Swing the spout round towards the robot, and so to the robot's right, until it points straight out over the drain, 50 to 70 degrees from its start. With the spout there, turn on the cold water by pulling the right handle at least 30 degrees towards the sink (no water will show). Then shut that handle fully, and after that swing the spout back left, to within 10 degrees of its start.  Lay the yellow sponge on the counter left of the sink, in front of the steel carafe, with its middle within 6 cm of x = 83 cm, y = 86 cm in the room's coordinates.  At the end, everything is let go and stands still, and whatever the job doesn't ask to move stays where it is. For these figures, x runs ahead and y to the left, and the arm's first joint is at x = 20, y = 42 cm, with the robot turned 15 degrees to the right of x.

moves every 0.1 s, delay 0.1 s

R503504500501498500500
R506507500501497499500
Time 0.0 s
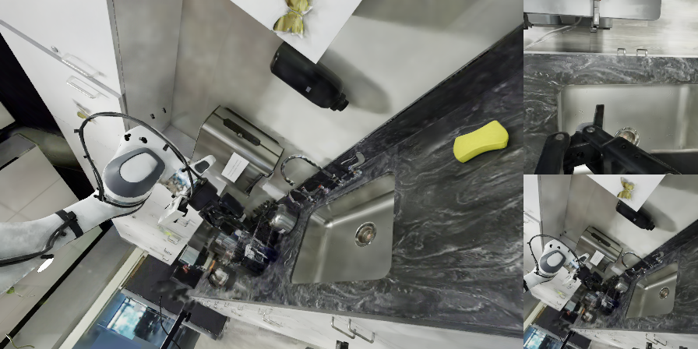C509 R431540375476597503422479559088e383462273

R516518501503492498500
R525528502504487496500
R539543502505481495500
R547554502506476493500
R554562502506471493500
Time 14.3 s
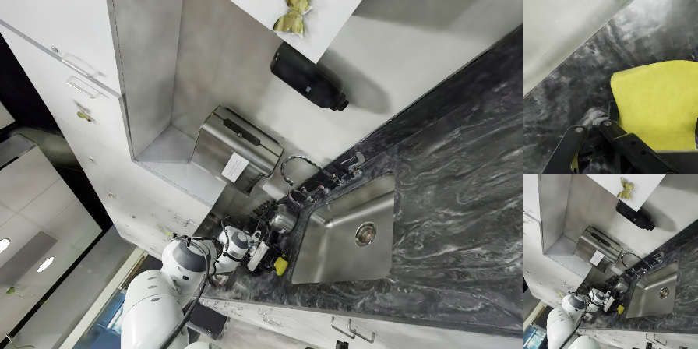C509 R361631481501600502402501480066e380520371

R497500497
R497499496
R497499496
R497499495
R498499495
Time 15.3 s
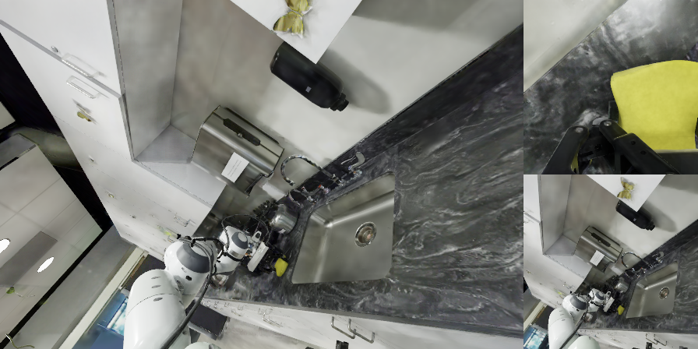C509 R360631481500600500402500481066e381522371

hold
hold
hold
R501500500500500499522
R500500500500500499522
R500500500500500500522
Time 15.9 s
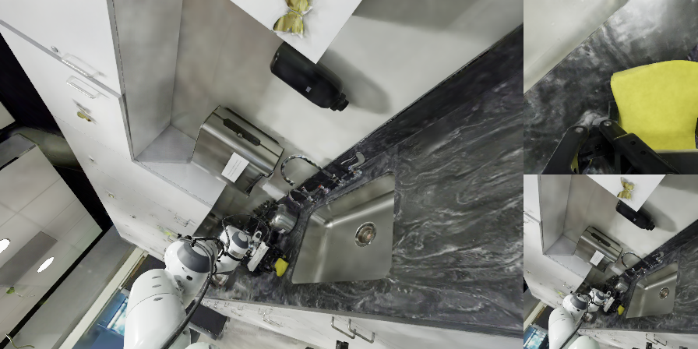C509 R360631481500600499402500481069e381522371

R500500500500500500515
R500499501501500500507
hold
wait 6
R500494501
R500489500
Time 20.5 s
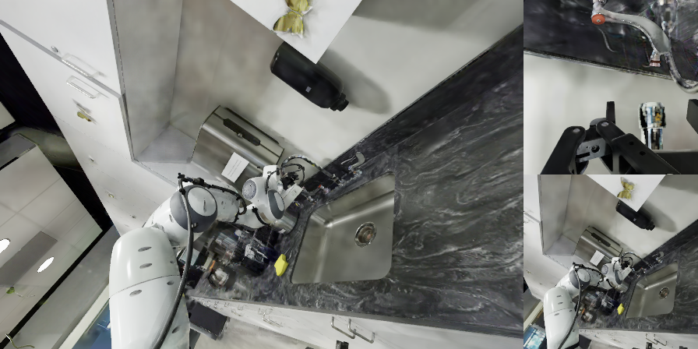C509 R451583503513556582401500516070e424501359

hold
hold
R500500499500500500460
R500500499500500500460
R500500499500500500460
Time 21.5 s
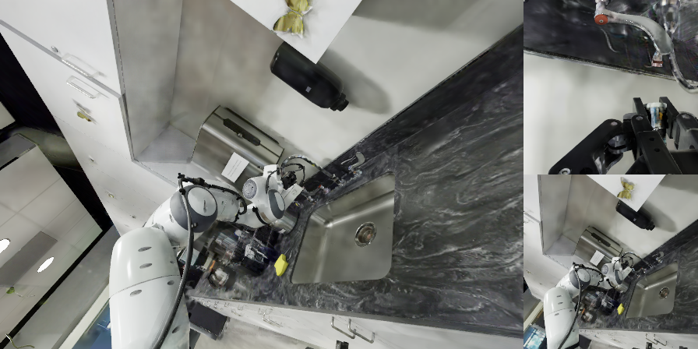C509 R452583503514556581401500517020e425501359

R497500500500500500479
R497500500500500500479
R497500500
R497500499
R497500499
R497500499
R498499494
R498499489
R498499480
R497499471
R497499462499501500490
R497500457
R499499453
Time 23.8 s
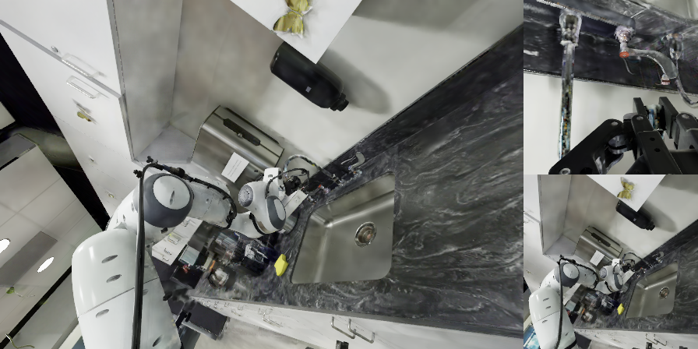C509 R456584478517560578402500521020e429487346

R529497461500505500490
R528497467500505500490
R527497472501504500490
R522496478501504500490
R518496483502503500490
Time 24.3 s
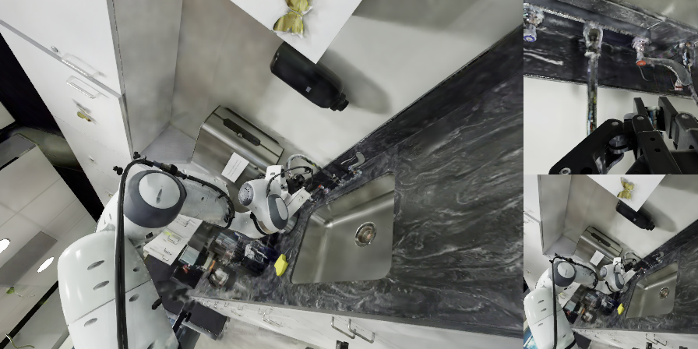C509 R462584471520561577403501524019e430484342

R515496486502503500490
R513496488502503500490
R513496488502502500490
R513496488502502500490
R512496489
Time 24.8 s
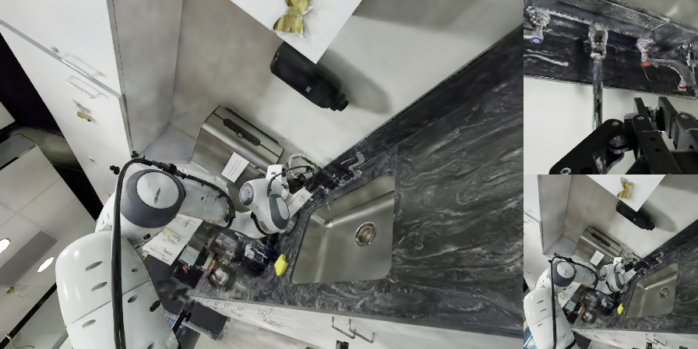C509 R463584470520561576403501525019e430484342

R508496492
R504496496
R500496499
R499496500
R499496500
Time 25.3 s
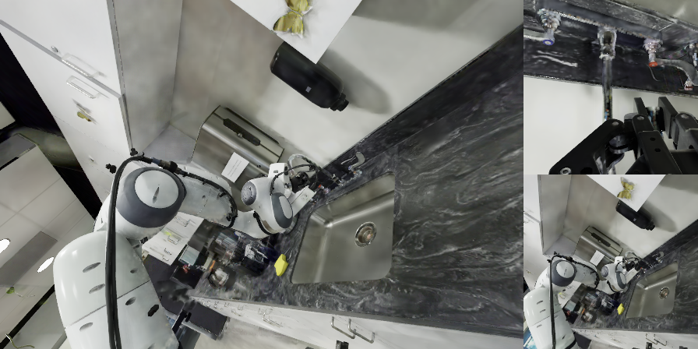C509 R466584467521561577403501526019e432484340

R500495501501501501540
R501495501501501501540
R501495501501501501540
R496496504500500500540
R490498502500499500533
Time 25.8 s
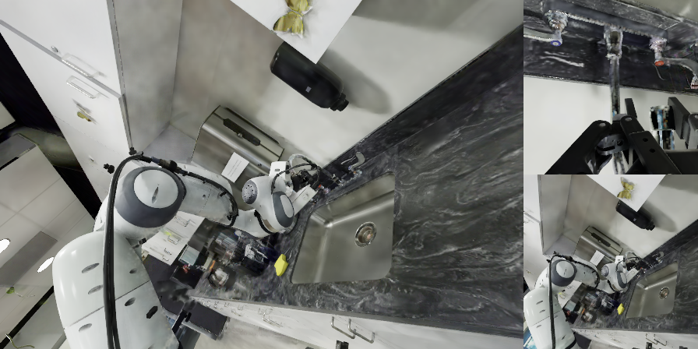C509 R469584466522560577404500528041e433484340

R485501499499499501525
R480507487497500501516
R477511477496501501507
R481514472494500499500
R487514471492500497500
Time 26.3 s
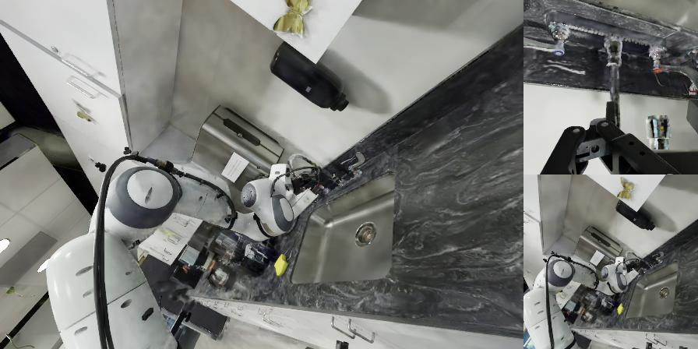C509 R467586461522562575404500529070e432482338

R501512478489498493500
R512509485487495489500
R528508495482490483500
R540509502478486480500
R552508509474482478500
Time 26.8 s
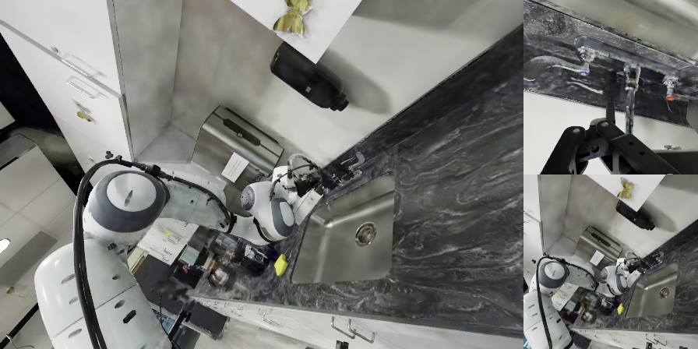C509 R473591452528569567404515525070e427479338

R558508515472479477500
R561509519471476478500
R562513522471474479500
R559518523472475481500
R558521523473476483500
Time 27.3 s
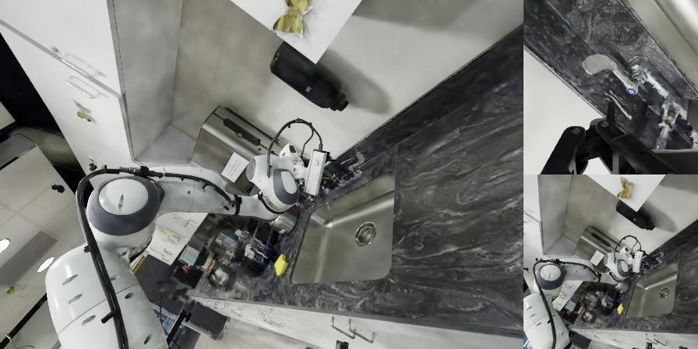C509 R496592450535579550411544493070e423482343

R548526525477479487500
R540528528481481490500
R532533528486485493500
R527536527489488495500
R521538527493492497500
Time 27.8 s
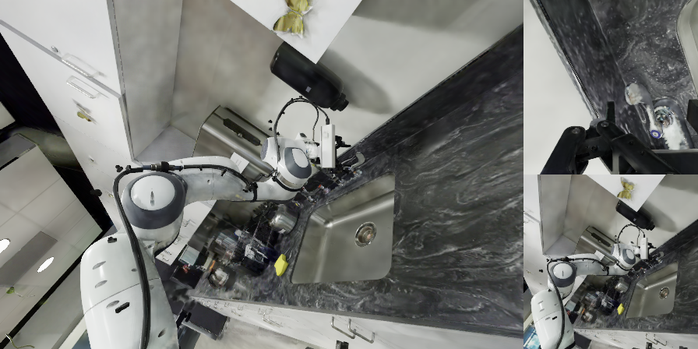C509 R514599453539584538421552466070e429491350

R515538528495493498500
R509532527497494499500
R504526525497495499500
R501517523498495499500
R498510521498495500500
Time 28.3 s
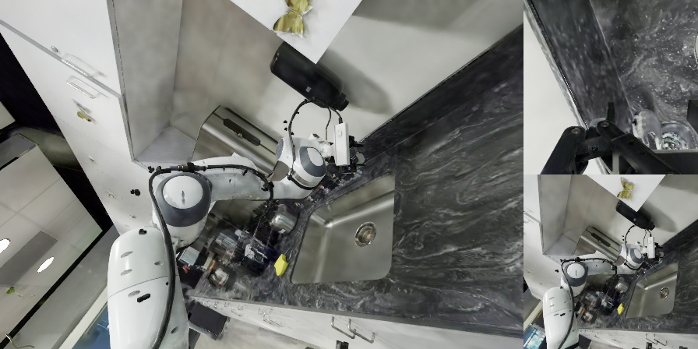C509 R520609455540584536423552462070e434501354

R497506519498495500500
R496505517498496500500
R495506516498496500500
R493507516498496500500
R494506515498496500500
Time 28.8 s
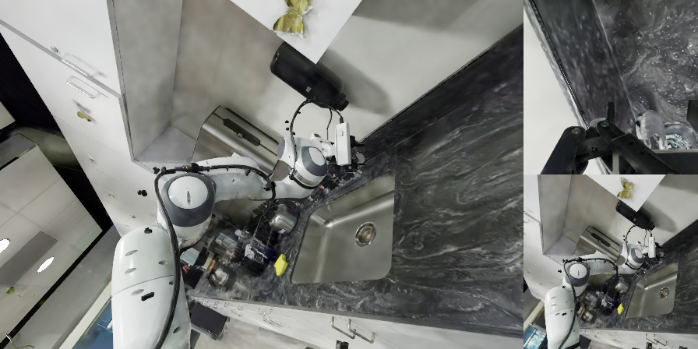C509 R520610457539584536424552461070e434503355

R497503512499497500500
R500500507
R502498503
R501498500
R501498499
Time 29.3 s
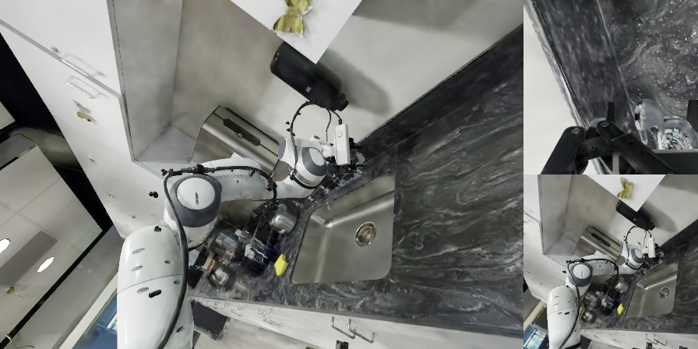C509 R519612461538585537425552458070e435505356

R500499498
R500499498
R499499498
R499499498
R498499499
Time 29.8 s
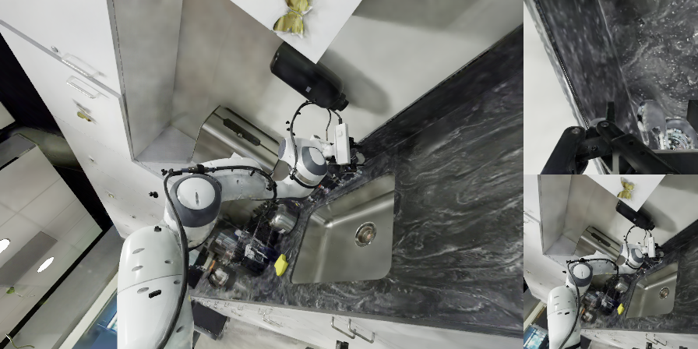C509 R519611461538585537425552458070e435505356

R498499499
R498500499
R498500499
R498500499
R498500499
R499499498
R499499498
R499499498
R499499498500500500460
R499499498500500500460
R499499498500500500460
R499499499500500500460
R499499499500500500460
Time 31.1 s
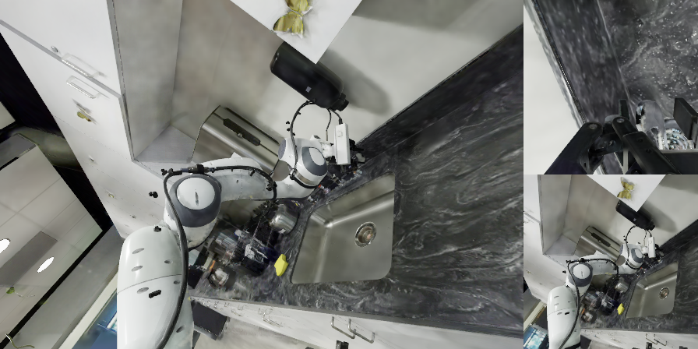C509 R519612460538585537425552458043e435505356

R500499500500500500461
R499501500500500500471
R498503500500500500478
R498503500500500500478
R499503500500500500478
R499503500
R499503500
R499503500
R499503500
R495503498500502500490
R492502495501504501490
R484502491503509503490
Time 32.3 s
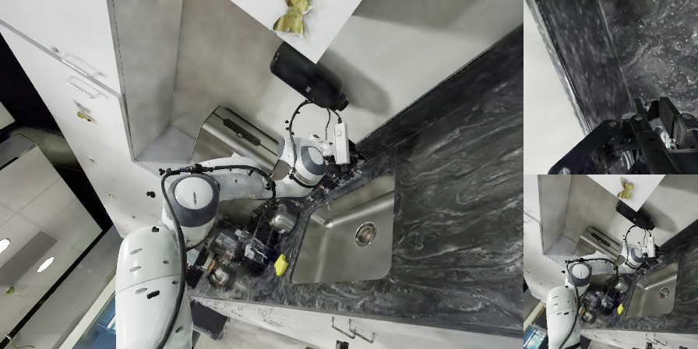C509 R519610460538585537425551458021e434504356

R478502489506514505490
R471502488508518507490
R467502488510521508490
R464502491510522508490
R462503494511522508490
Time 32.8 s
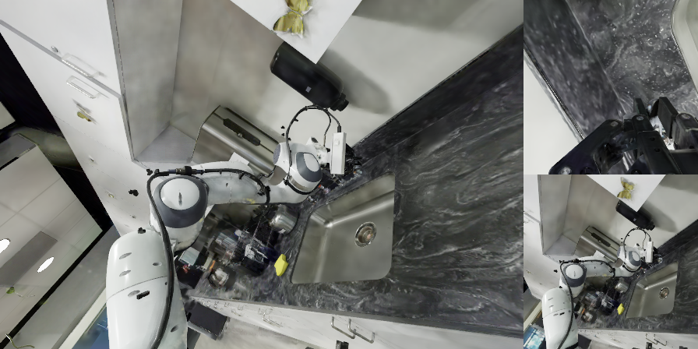C509 R513610456538585536416548475019e429500356

R465503497509519507490
R468503500508517506490
R475503501506512505490
R480503502505509503490
R486503501503505502490
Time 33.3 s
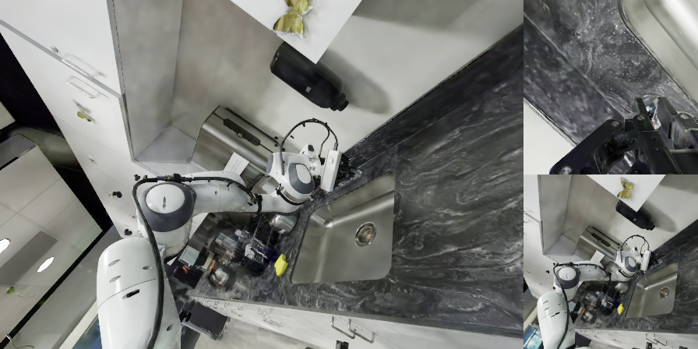C509 R504610455538585536409542498018e422496357

R490503501502503501490
R492503500
R492503500
R492503500
R492503500
R492503500
R493503500
R499502502499498499514
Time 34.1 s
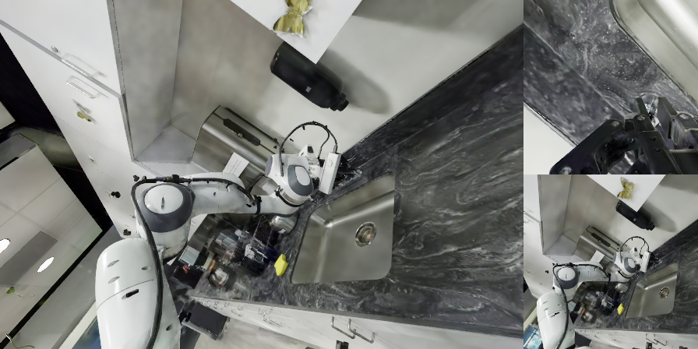C509 R502610455538585536409541500018e421496357

R506501503497494497512
R517499506494488494512
R530495509492483492505
R541492514491480491500
R549491518491479491500
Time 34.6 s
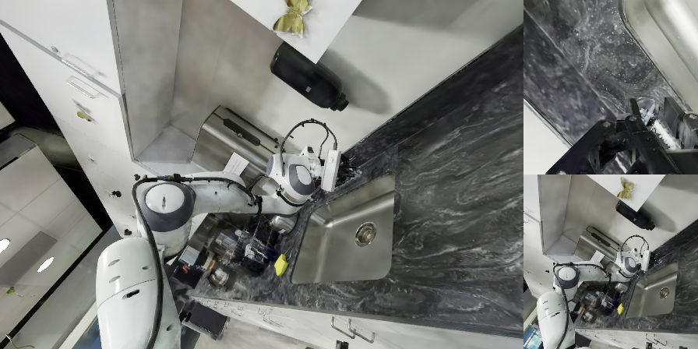C509 R504611455538586535411544487030e423496357

R550492521492480491500
R550492524493482490500
R545492524495485491500
R540492524497488492500
R534492522498490494500
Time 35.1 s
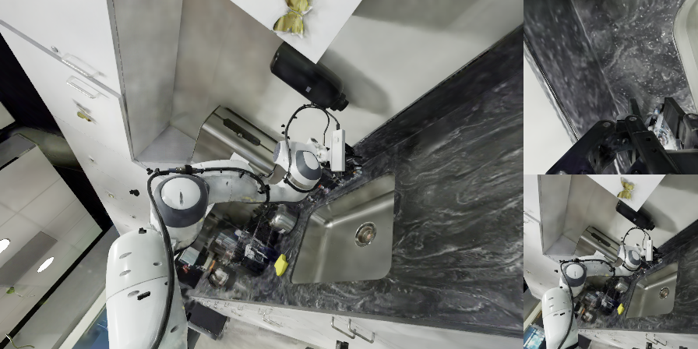C509 R514611457537587534421548462030e431500355

R531492520499492494500
R528492519500495496500
R527492517501497496500
R525492516501499497500
R524493516502500497500
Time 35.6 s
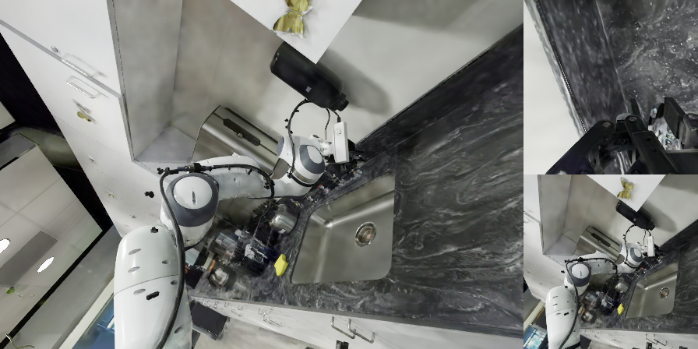C509 R519611459536586535426550454030e435504355

R523493516502500497500
R522493516502500497500
R521493515
R521493515
R520493515
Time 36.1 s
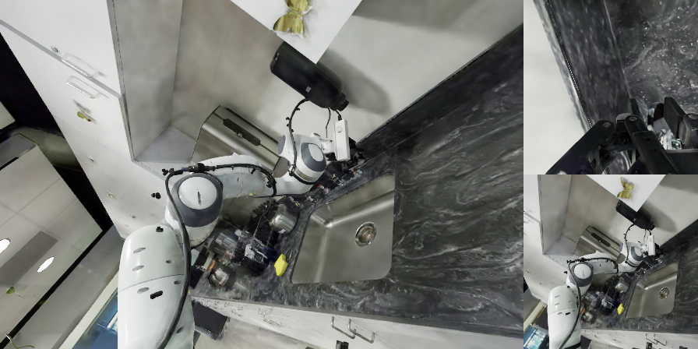C509 R521611461537586535426550454030e436506356

R520493516
R520493516
R521493517502500498500
R521493517502500497500
R521493517503500497500
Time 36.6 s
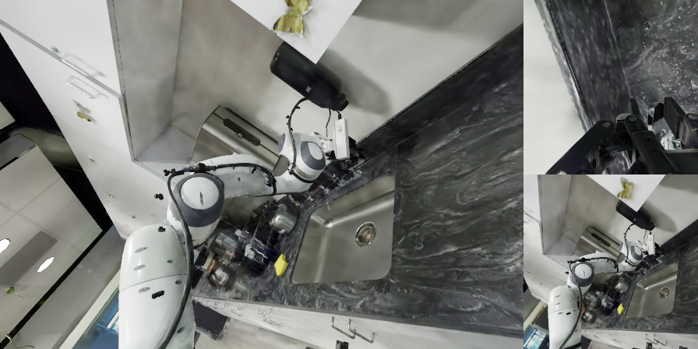C509 R521611461536587534426549454030e436506356

R521493517503499497500
R521493517504499496500
R521493517504500496500
R521493517504500496500
R521493517504500496500
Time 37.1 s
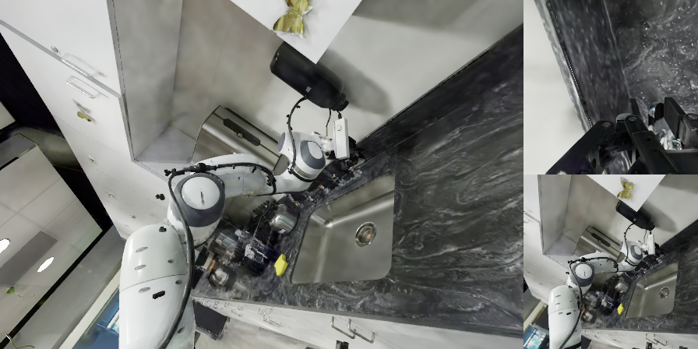C509 R521611461536587533426548453030e437506356

R521493517504500496500
R509495507504500496540
R496497498504500496540
R493493496504500496537
R490488494502501497528
R485471494502502498519
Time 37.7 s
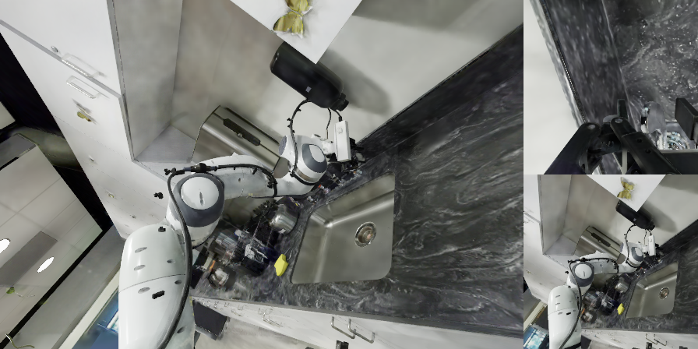C509 R520612461536586535427550453055e436505356

R481457493503503498511
R470450491507507500500
R460450488511510502500
R448458486517516507500
R441466485522520510500
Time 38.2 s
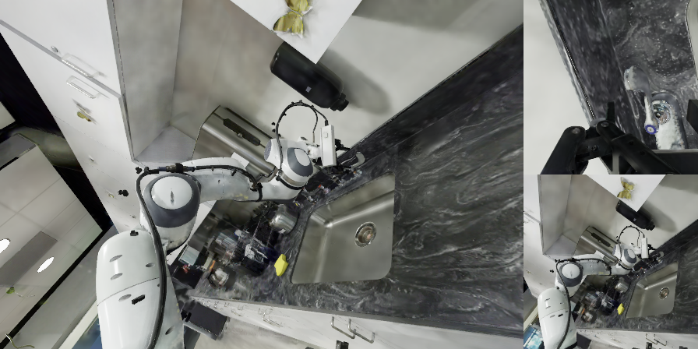C509 R509601460536585539425551459070e429495352

R434472485526524515500
R430475484529526518500
R428475485530526522500
R427474486530526524500
R434473486527523524500
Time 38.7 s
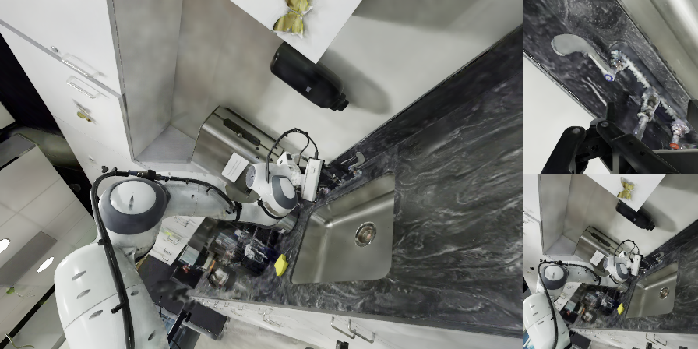C509 R482594456531577556408539496070e421482345

R444473486525521524500
R459475490521517521500
R472478494518515518500
R489481506514511513500
R500483516513508510500
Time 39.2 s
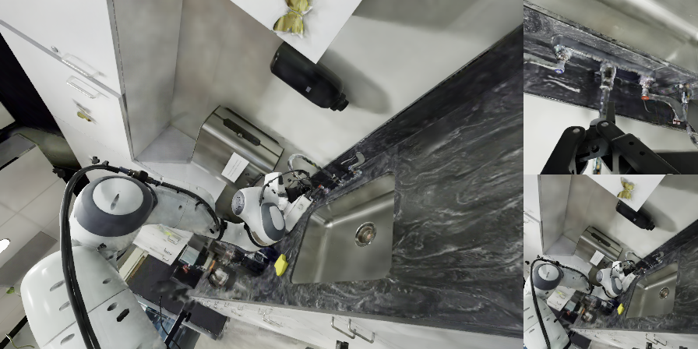C509 R459589453523569569403510522070e422476337

R513484527511505506500
R524486534509504503500
R531489540508503501500
R533491545508502501500
R530494540507501501500
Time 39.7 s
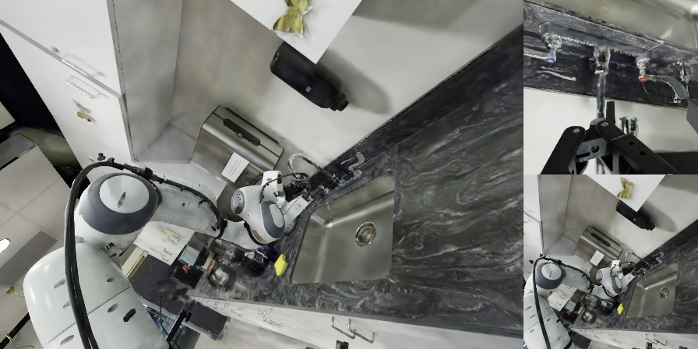C509 R460584459522565573404502526070e425477337

R528496534506501501500
R523497525504502501460
R518497519504502501460
R514496515503502501460
R513496513503502501460
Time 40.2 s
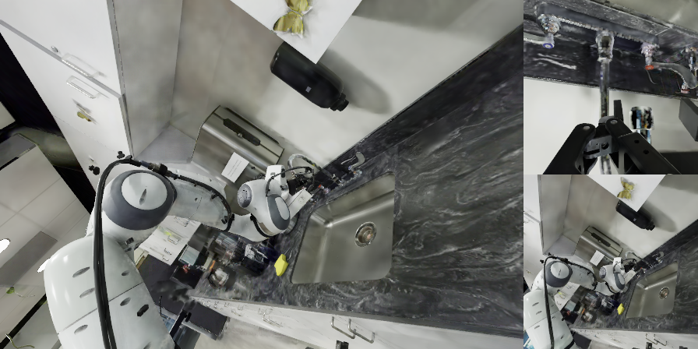C509 R464584465522562575404502526057e428481340

R512496513503502501460
R512496513502502501461
R511497511502501501470
R507498509501501501480
R500500500500500500500
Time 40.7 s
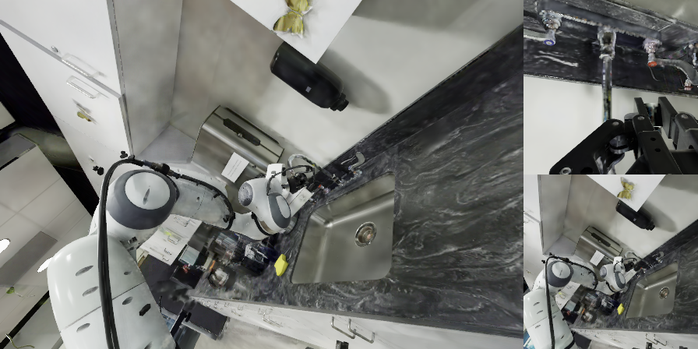C509 R465583466522561576404501527018e429482340

hold
hold
R500500500500500500514
R498499504501499500481
R496499509501499501481
R491499516502498501476
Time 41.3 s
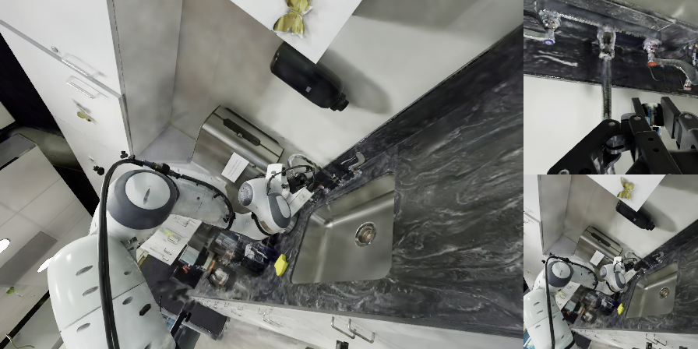C509 R465583467522561576404501527021e429482340

R485499522502497501481
R480499529502496501481
R476499534502495500481
R475499539502494499490
R477499540502494499490
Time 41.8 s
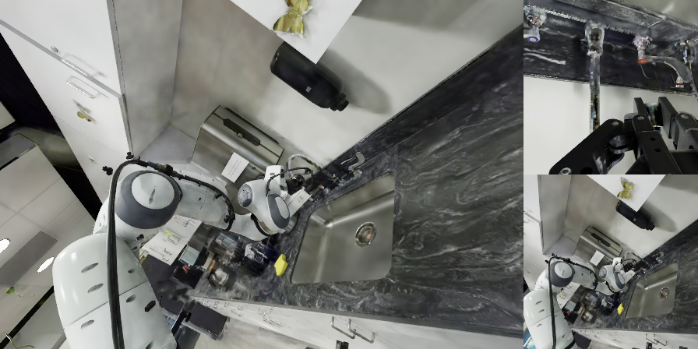C509 R461583471520560577403499525019e429484342

R480499541502495499490
R483499541501495498490
R486499541501496498490
R489499541501496497490
R492499540501496497490
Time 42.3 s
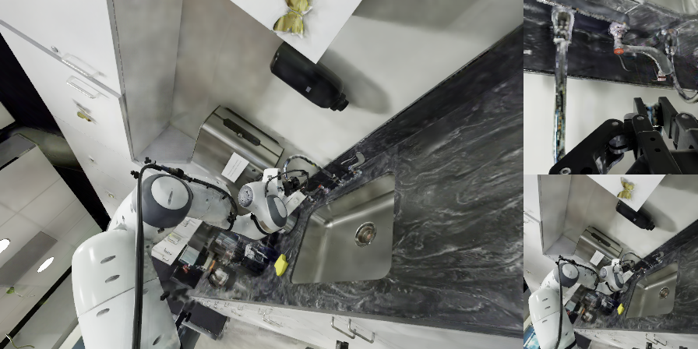C509 R454583482515558580402498521019e428488348

R494499540500497497490
R497499540500497497490
R499499541500497497490
R502499541501498496490
R504499541501498496490
